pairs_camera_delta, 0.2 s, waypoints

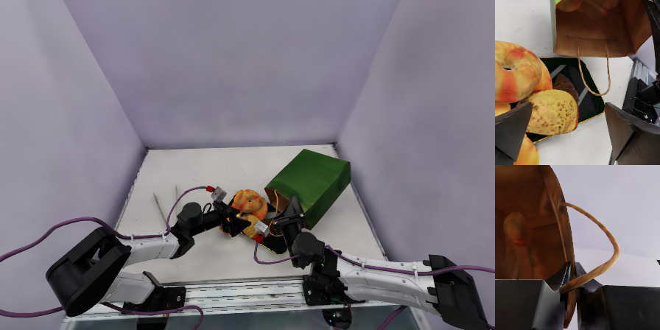R 152 120 659, -18 -73 66, -20 -63 -75, 8. L -21 192 725, 88 -26 41, 47 24 -85, 86. Camera 819, 0 -65 -76

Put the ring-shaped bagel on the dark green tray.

R: position x=-10 y=+28 z=-9 rotation rx=+0.4 ry=+3.7 rz=+2.6 grip=-8 | L: position x=+7 y=+12 z=-5 rotation rx=+11.9 ry=-0.3 rz=+9.3 grip=-1
